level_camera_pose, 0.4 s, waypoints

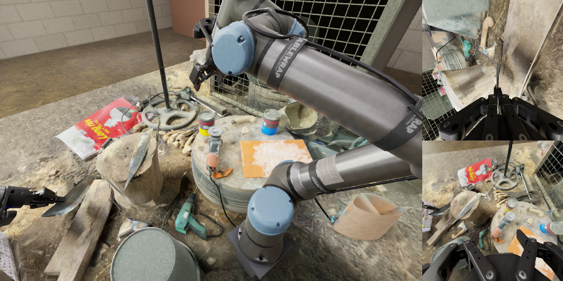R -17 294 615, -29 88 37, 80 1 59, 88. L -632 710 445, 60 71 36, -73 67 -11, 5. Camera 919, -1 66 75, 100 1 0
R496574404471588537580501559088 L342677361560571536427567489005

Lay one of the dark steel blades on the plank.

L346689358558572539426566488000
